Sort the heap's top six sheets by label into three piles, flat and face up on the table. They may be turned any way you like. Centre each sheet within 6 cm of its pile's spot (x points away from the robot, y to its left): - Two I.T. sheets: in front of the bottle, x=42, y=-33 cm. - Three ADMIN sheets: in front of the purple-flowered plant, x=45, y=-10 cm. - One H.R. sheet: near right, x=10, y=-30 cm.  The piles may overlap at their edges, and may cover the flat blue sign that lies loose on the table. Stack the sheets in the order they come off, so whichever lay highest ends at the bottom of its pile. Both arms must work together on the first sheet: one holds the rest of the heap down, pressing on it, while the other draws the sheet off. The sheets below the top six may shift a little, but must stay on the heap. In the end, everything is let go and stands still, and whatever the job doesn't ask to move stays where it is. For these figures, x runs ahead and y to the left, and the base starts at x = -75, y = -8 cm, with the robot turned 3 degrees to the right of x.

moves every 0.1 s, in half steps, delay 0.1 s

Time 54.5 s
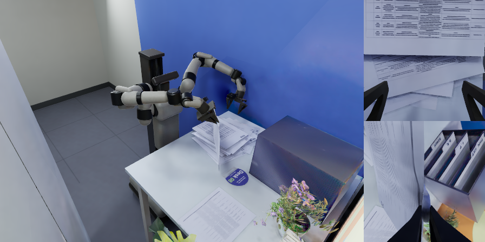C534 R540662483568573498573432497008e419638506 L582704578468590471434501575086e528639647

R467504439500514497493
R455506425500518497493
R466504441500514497493
R469504446500512497493
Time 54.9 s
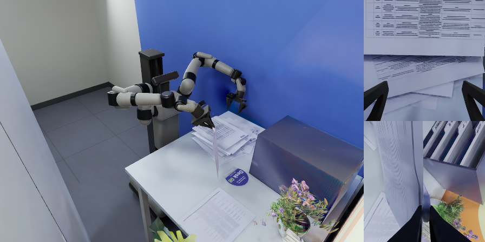C534 R533662472569572491571430491008e415639507 L582704578468590471434501575086e528639647

R467504439500514497493
R458506425500518497493
R467506442498514499493
R469506446498512499493
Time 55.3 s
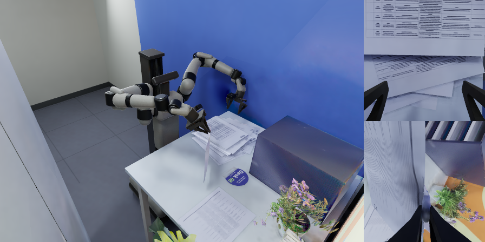C534 R527662462569570485569429485008e413640508 L582704578468590471434501575086e528639647

R468504438498514496493
R460506423498518496493
R469506443498514499493
R476506444498512499493
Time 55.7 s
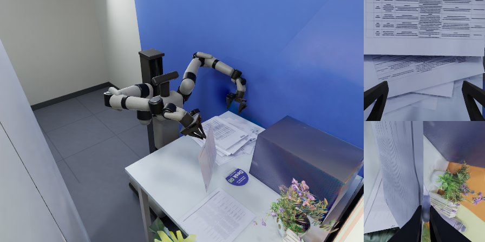C534 R521661451569568477565427479008e411641507 L582704578468590471434501575086e528639647

R476506434498516496493
R472506420497520495493
R480504445498514496493
R491504438498518496493
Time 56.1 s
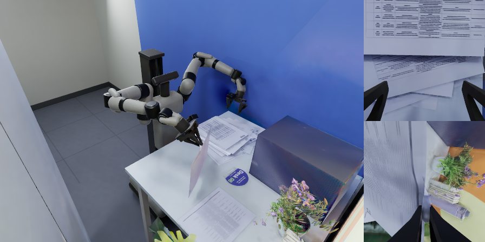C534 R517662439569566470561425473008e412642506 L582704578468590471434501575086e528639647

R500502428497524495493
R505502419495528493493
R512508425495526493493e528516469
R519508426495524493493e535518467
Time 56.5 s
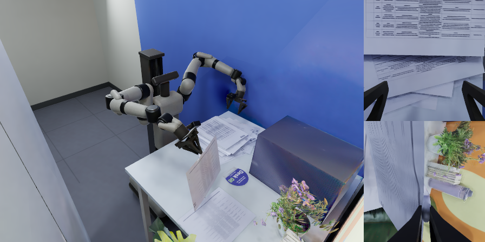C534 R518662426565562457553422466008e416643503 L582704578468590471434501575086e528639647

R522516425495524493493
R514514452497516497493
R521514455497514497493
R525510441494518495493
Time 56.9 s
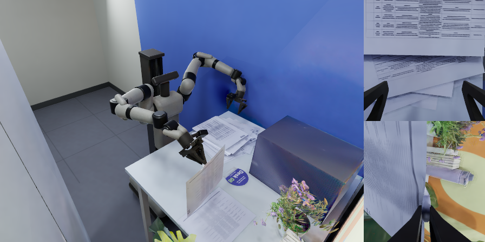C534 R522664413561558446544419462008e424646497 L582704578468590471434501575086e528639647

R533512428494520492493
R524520458498510499493
R529520462498506499493
R536516449495506496493
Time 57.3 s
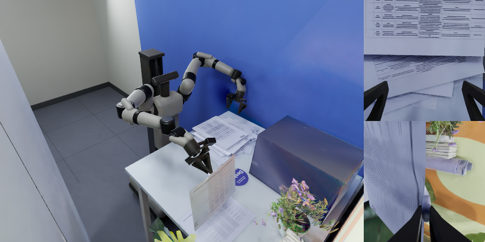C534 R526666405558556441539417460008e432649493 L582704578468590471434501575086e528639647

R544518443494508495493
R549540450497504497493
R554540453495502496493
R541530466
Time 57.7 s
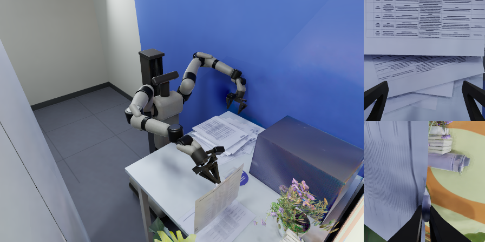C534 R535670392557551435534414462008e443654489 L582704578468590471434501575086e528639647

R520534491
R502532507503498503493
R473524527505500504493
R452522543505502507493
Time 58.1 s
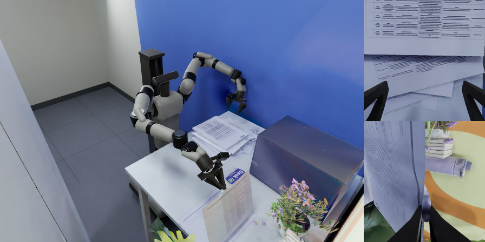C534 R535677396557554438536416460008e442655489 L582704578468590471434501575086e528639647

R451510538503502505493
R448492532500504503493
R446502541502502504493
R445514551e430486523
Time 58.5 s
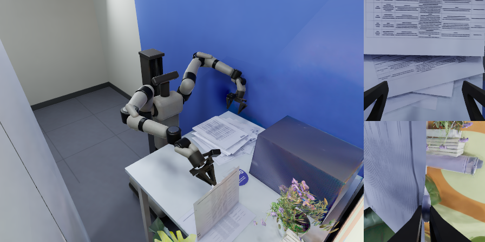C534 R526678406556556439538417459008e431652492 L582704578468590471434501575086e528639647

R462504528e453494513
R460514527503504503493
R454524537506504505493
R447532549506502508493
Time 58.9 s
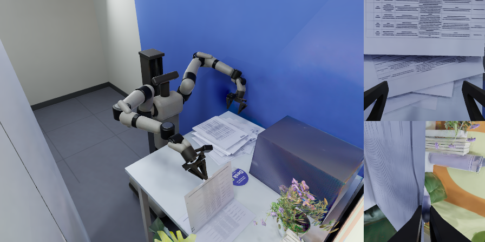C534 R519679412555557439539418458008e422650495 L582704578468590471434501575086e528639647

R461522532505502507493
R462530531506502505493
R457546537508502506493
R452558546509500508493
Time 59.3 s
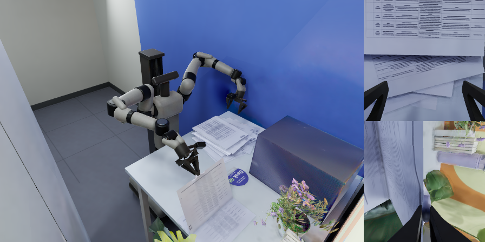C534 R512682420554560440541420456009e415648500 L582704578468590471434501575086e528639647

R465550531508502506492
R479562514506502508493
R489562504506502508493
R492578506509500508493
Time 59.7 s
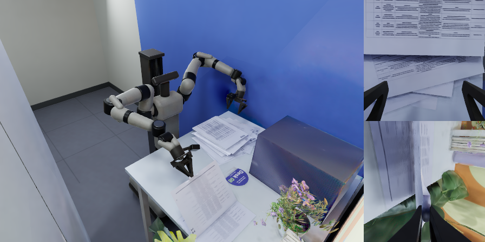C534 R508693424551566444544424451008e411648502 L582704578468590471434501575086e528639647

R492568504506500508493
R503562500505500507493
R508566494505500507493
R508580494506500508493
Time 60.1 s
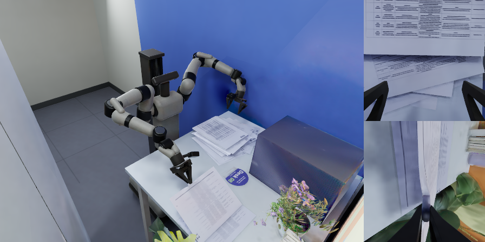C534 R508705425548570448547429448008e413651499 L582704578468590471434501575086e528639647

R507584482508500509493
R515578476506500508493
R514556480503500505493
R524550483505498504493
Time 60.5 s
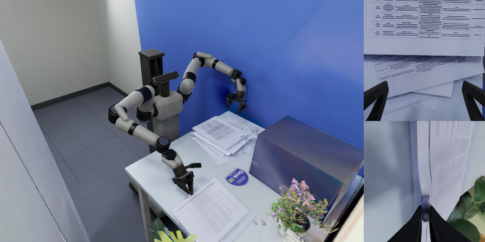C534 R509721422543576451550435443008e419656494 L582704578468590471434501575086e528639647

R530548473503498503493
R519534480503500503531
R508524499503498503531
R502504501499500502525
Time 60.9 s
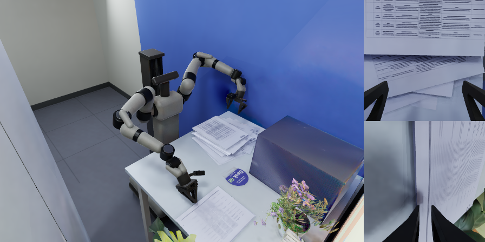C534 R513727418543577452551436443033e423660490 L582704578468590471434501575086e528639647

R501500498499500502506
hold
hold
hold
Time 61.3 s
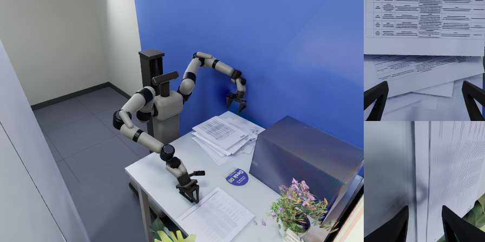C534 R513727418543576452551436443038e423660491 L582704578468590471434501575086e528639647

R491480511
R482458519
R476426519e461470525
R473414514e462468528
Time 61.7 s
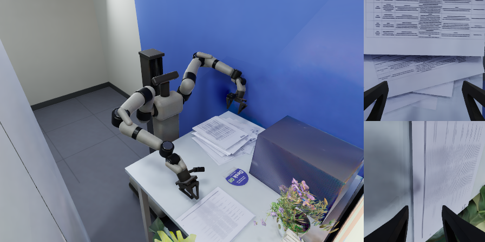C534 R511718422543577453552436443038e420657493 L582704578468590471434501575086e528639647

R485442506
R494474498
hold
R499506502
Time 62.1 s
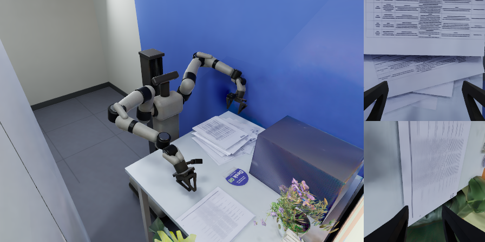C534 R510710422543575450551434445038e417654495 L582704578468590471434501575086e528639647

R499506502
R497506503
R497504500
R499504502
hold
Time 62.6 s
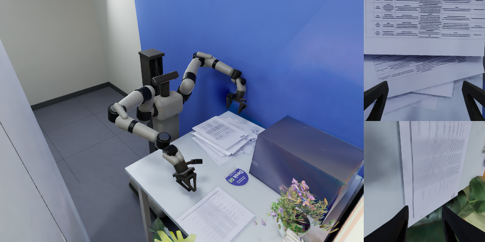C534 R509711422543576451551435444038e417654495 L582704578468590471434501575086e528639647

hold
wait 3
R508496528501488506500
R518490556500474513500
R517488552500476513500
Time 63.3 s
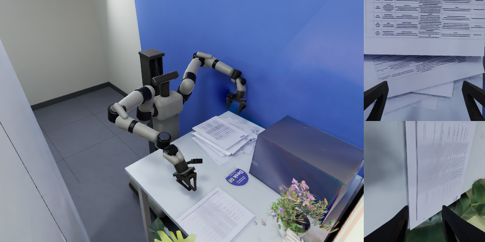C534 R511713428543579456558439446038e416653496 L582704578468590471434501575086e528639647

R516476547497478510500
R517482555498474512500
R518488551500476510500
R516486550498478512500
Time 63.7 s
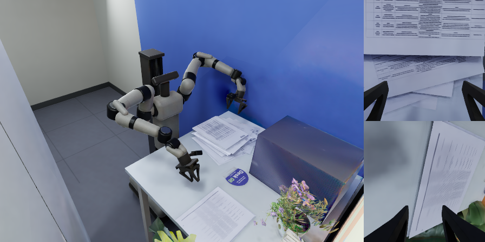C534 R515710438544582463570443456038e415651498 L582704578468590471434501575086e528639647

R517488558499474514500
R518488554498476512500
R518488551497476510500
R520494561499474514500
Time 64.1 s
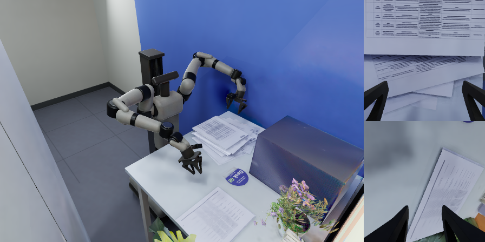C534 R517709450541586471581451468038e416649499 L582704578468590471434501575086e528639647

R520494555498476512500
R521490553498476512500
R519492562499472514500
R520492555498476512500
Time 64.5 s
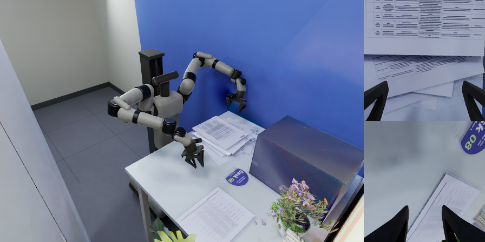C534 R521709461537590478589459482038e417648499 L582704578468590471434501575086e528639647

R523490557498476509500
R522492559498474512500
R520492555498476512500
R523490557498474512500
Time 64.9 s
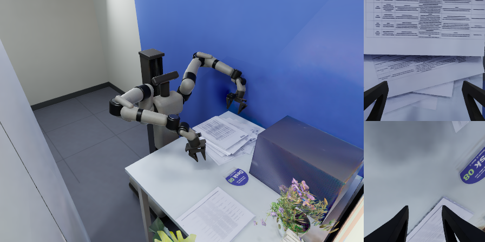C534 R524709471533593484594466494038e420647499 L582704578468590471434501575086e528639647

R525488561498472512500
R524488556498476509500
R524490559498476509500
R522492565498472512500
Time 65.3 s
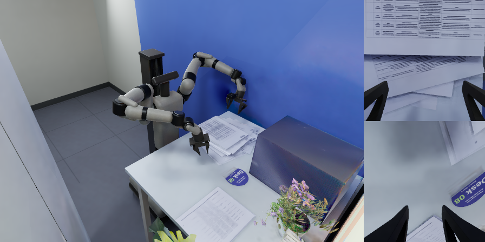C534 R527709482528595489596473508038e425646498 L582704578468590471434501575086e528639647

R523490560500474510500
R523492563500474510500e531504487
R524492566498474512500e537506486
R522496562500476510500
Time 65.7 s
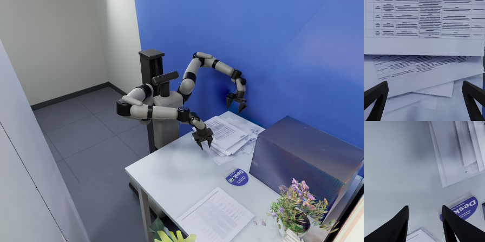C534 R532707494522597492595481525038e430646496 L582704578468590471434501575086e528639647

R519504562501476511500
R522500565501474511500
R525498561500474510500
R524502559501476511500
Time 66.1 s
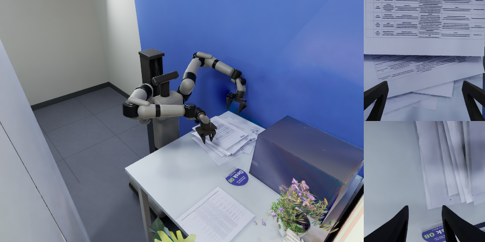C534 R535708507514599496591489541038e439647495 L582704578468590471434501575086e528639647

R523504563501476511500
R522502559500476510500
R522506559500476510500
R523508557501478511500
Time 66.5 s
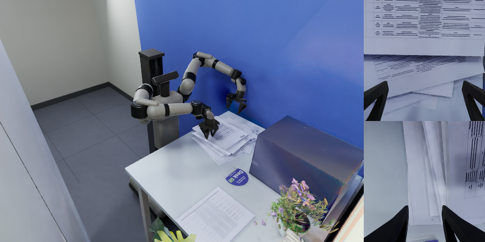C534 R539710520505600498583497555038e450648495 L582704578468590471434501575086e528639647

R519508552502480510500e550494515
R515516538501484506500e539490516
R512524520497490503500
R510526519499492502500
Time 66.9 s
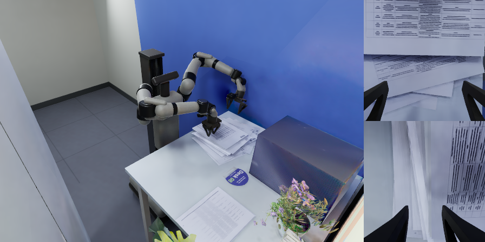C534 R541714527500600499578500563038e457648496 L582704578468590471434501575086e528639647

R510518513500494500500
R507520504
R505520497e506494508
R503520497e505490509
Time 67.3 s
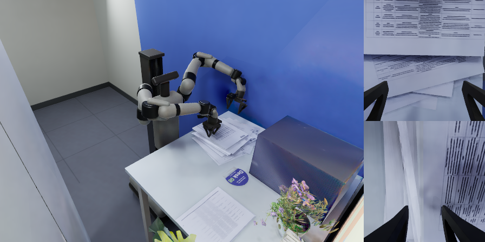C534 R542718529499600500577500564038e459649496 L582704578468590471434501575086e528639647

R504512495
R506504499
R504508498
R504510495
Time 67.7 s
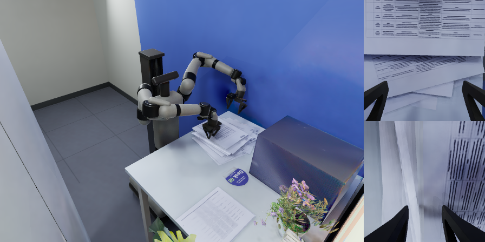C534 R541720529499600500577500564038e460648497 L582704578468590471434501575086e528639647

R505510497
R505506497
R503504497
R504502495
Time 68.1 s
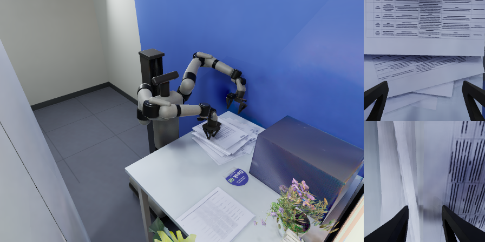C534 R541721529499600500576501565038e460648497 L582704578468590471434501575086e528639647

R504502495
R504502495
R504502495
R503502497
hold
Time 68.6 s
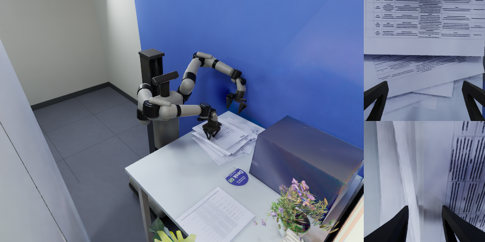C534 R542721528500600499577500564038e460649497 L582704578468590471434501575086e528639647

hold
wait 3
R500502500
R500502500500500500485
R500500500500500500485
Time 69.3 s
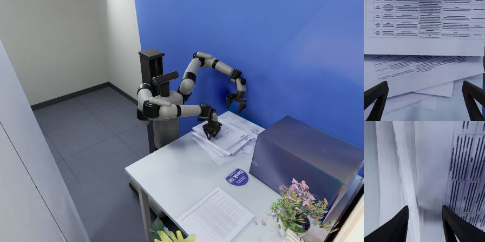C534 R542721528500600499577500564031e460649497 L582704578468590471434501575086e528639647

R500500500500500500492
hold
hold
hold
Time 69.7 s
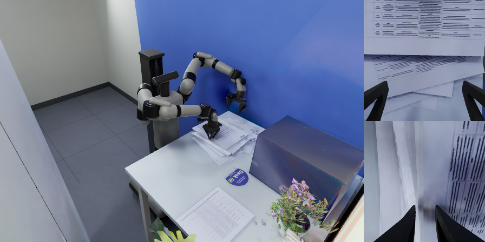C534 R542721528500600499577500564022e460649497 L582704578468590471434501575086e528639647

R500500500500500500478
R500500500500500500478
R500500500500500500491
R500500500500500500493
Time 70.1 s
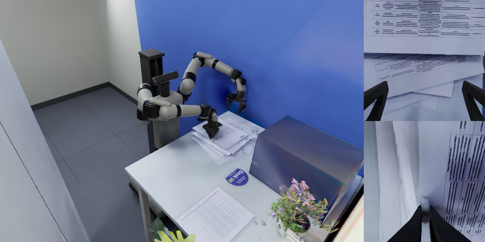C534 R542721528500600499577500564008e460649497 L582704578468590471434501575086e528639647

R500500500500500500493
R500500500500500500493
R500478500
R500456500
R500428500501500498493
R504410495502502494493
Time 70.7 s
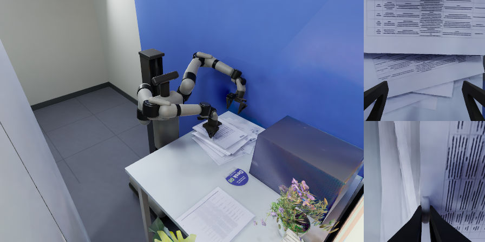C534 R542713529501600501577499564008e457646498 L582704578468590471434501575086e528639647

R502408491509506486493
R500410490512508482493e448466509
R499418489515510476493e442472507
R504422495517510473493
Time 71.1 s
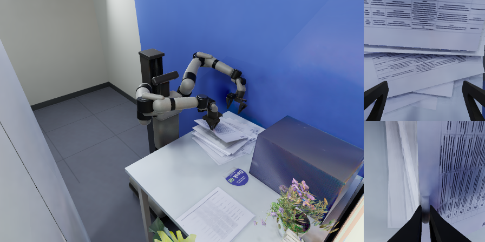C534 R543699527512599508579486559008e451642498 L582704578468590471434501575086e528639647

R502432494519510474493
R501440493519510474493
R498464499511506483493
R496484502505502494493
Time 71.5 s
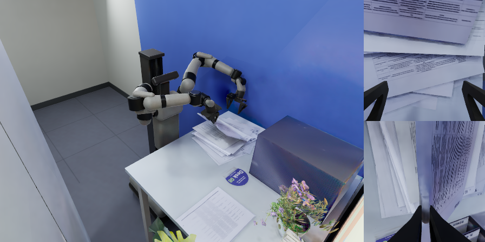C534 R543688525528594517579467551008e442641499 L582704578468590471434501575086e528639647

R498496506
R498496509
R499496507
R499496507
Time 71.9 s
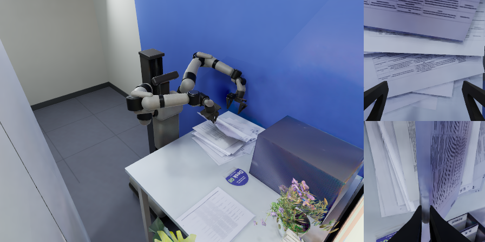C534 R543688525528594518579467551008e441641499 L582704578468590471434501575086e528639647

R501496506
R499496504
hold
hold
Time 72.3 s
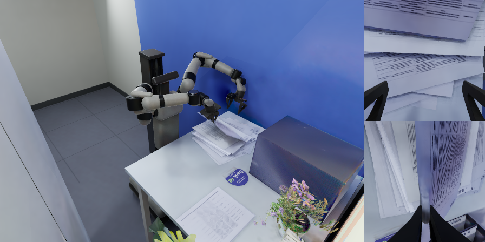C534 R543688526528594518579466551008e441641499 L582704578468590471434501575086e528639647

hold
hold
R498530506491496511493
R496558512484492520493
R496580512481490526493
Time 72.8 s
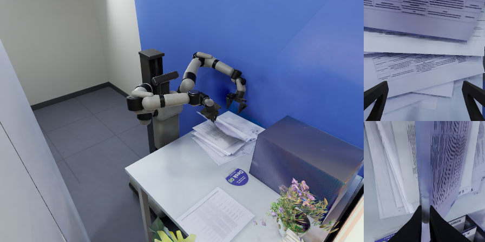C534 R543694528521597514579475556008e445641499 L582704578468590471434501575086e528639647

R495582506481492526493
R498562499485494519493
R498564499487494515493
R499572494487494515493
